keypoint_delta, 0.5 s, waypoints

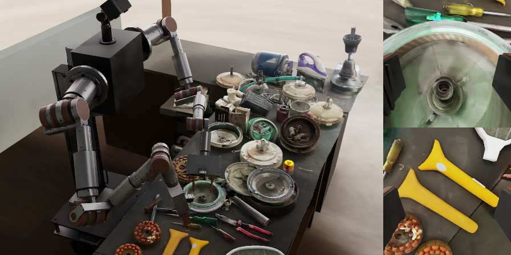R -28 1133 1096, 26 96 -8, 28 -16 -95, 72. L 45 1243 1350, -7 67 -74, -100 0 9, 65. Camera 1313, 0 56 83, 100 0 0

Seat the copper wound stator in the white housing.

R498502500500499499500499499 L500479500494499500507499499
